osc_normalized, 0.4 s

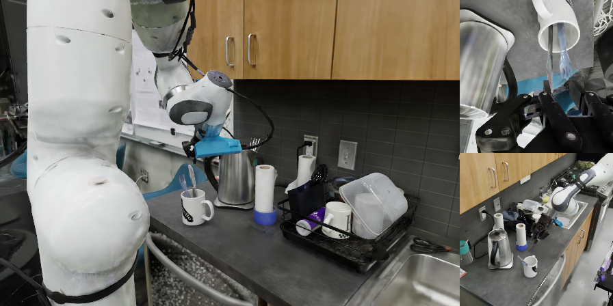R 479 401 246, 21 59 -78, -94 34 0, 33. Camera -99 -395 520, 65 72 -25, 74 -67 -1

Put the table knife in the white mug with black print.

[-0.001, 0.002, 0.000, 0.000, 0.000, 0.000, 0.25]
